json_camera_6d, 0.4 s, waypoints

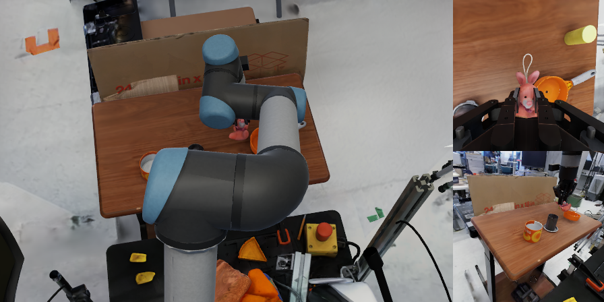R 36 -83 1493, 18 47 87, 98 -12 -14, 20. Camera 1364, 0 -48 -88
{"arm": {"position": [0.036, -0.083, 1.493], "rotation": [-0.039, -0.876, 0.480, 0.983, -0.119, -0.137], "gripper": 0.020}}

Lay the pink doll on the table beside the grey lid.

{"arm": {"position": [-0.065, -0.076, 1.540], "rotation": [-0.402, -0.803, 0.440, 0.901, -0.432, 0.034], "gripper": 0.000}}
